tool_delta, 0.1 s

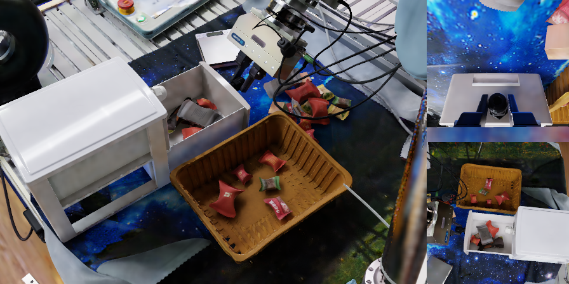R 62 648 655, -49 79 -35, 58 0 -82, 25. Camera 724, 1 79 61, 100 -1 0

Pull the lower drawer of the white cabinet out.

R504500495500500500491
